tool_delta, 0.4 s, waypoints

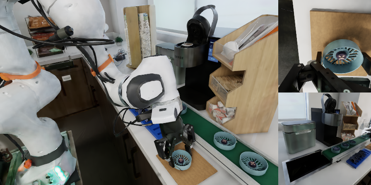R 92 465 368, 18 94 -29, 87 -1 49, 67. Camera 488, -5 48 88, 100 10 0

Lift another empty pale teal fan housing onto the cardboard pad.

R496502504501499500460
